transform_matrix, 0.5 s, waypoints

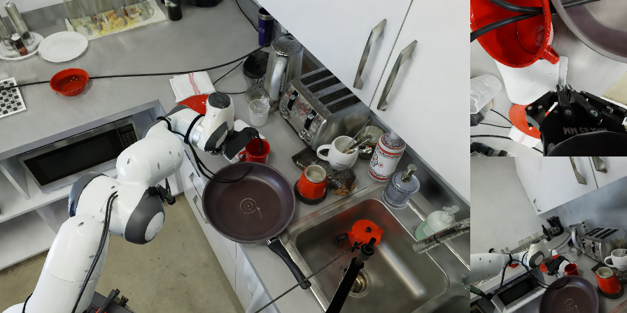R 798 -9 25, 20 9 -98, -93 32 -16, 10. Camera 34 -424 1111, 55 26 -79, 43 -90 0
matrix: -0.296 -0.935 0.196 0.798 -0.944 0.318 0.087 -0.009 -0.143 -0.160 -0.977 0.025; gripper: 0.010

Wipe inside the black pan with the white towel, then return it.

matrix: -0.296 -0.934 0.203 0.798 -0.945 0.316 0.079 -0.009 -0.138 -0.168 -0.976 0.018; gripper: 0.000
